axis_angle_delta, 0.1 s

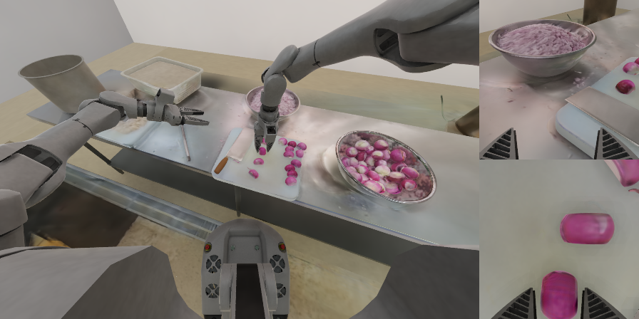R 526 -87 50, 0 -1 -100, -4 100 -1, 42. L 638 204 158, 38 -80 -47, -91 -42 0, 75. Base. Head 0 54. Camera 50 26 626, 58 0 -81, 0 -100 -1

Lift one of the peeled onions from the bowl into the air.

right position: 0.1 0.0 1.1; rotation: 0.62 -0.40 -0.67 0.2; gripper: 4.8
left position: 0.0 0.0 0.0; rotation: -0.13 0.99 0.00 0.1; gripper: 7.5
base: 0.0 0.0 0.0
head: 0.0 -0.1
